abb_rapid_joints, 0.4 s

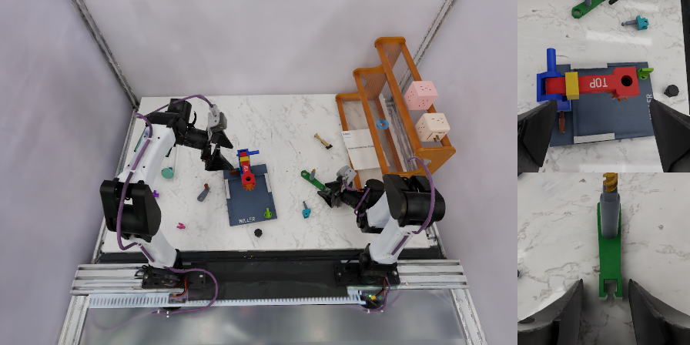R joints -5 103 10 69 -48 -18, 299 -207 19, 67 70 -25, 72 -69 -1, 41. L joints -8 97 87 -64 64 64, 319 120 221, -1 -91 -41, -99 -6 15, 86. Camera -167 28 953, 50 0 -87, -1 -100 -1
T_ROB_R: MoveAbsJ [-5.1,102.6,9.6,68.6,-48.2,-18.4], vmax, fine, tool0;
T_ROB_R: g_MoveTo 40.8;
T_ROB_L: MoveAbsJ [-7.9,97.5,87.5,-63.9,64.5,63.6], vmax, fine, tool0;
T_ROB_L: g_MoveTo 85.5;

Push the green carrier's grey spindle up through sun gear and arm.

T_ROB_R: MoveAbsJ [-4.5,103.2,11.0,68.0,-46.8,-18.6], vmax, fine, tool0;
T_ROB_R: g_MoveTo 41.8;
T_ROB_L: g_MoveTo 86.0;
